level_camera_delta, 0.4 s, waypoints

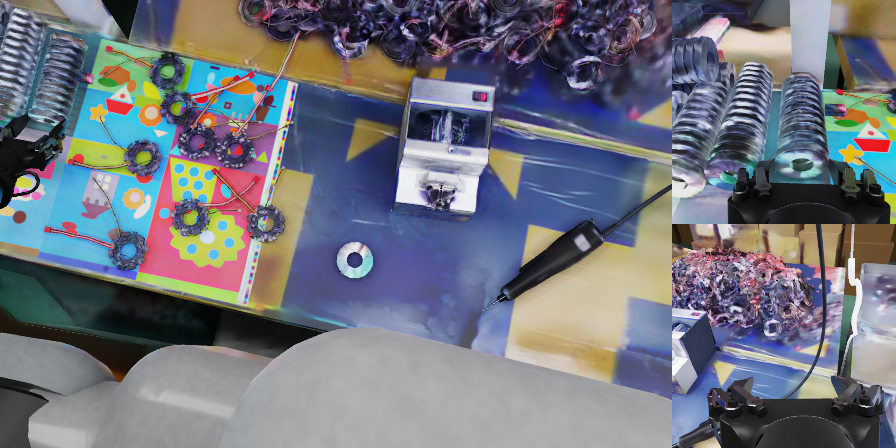R 505 864 75, -9 57 82, 99 0 11, 89. L -481 1096 378, 13 64 76, 99 0 -17, 60. Camera 1133, 0 98 18, 100 0 0

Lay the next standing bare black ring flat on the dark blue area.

L498470484500501500486
